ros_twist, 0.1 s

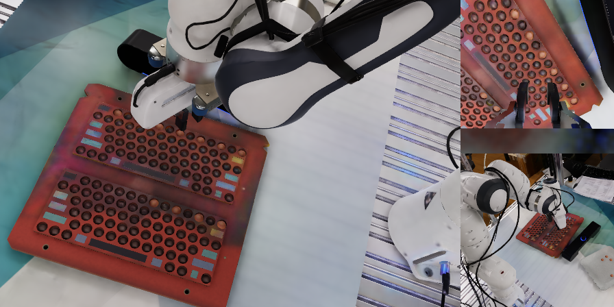R 473 22 112, -1 -1 -100, -52 -86 2, 24. Camera 385 415 733, 1 -50 -87, -93 -31 18

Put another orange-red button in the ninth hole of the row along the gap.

twist: {linear: {x: -0.005, y: -0.151, z: -0.002}, angular: {x: 0.01, y: -0.02, z: 0.55}}
gripper: {position: 0.023}
